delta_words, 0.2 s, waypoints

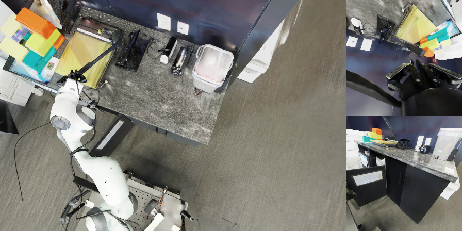R -474 1052 397, -15 59 79, -98 1 -20, 13. Camera 1833, 0 98 18, 100 0 0

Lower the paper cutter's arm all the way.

R left 2 down 1 away 14 tipaway 1 tipleft 2 close 1
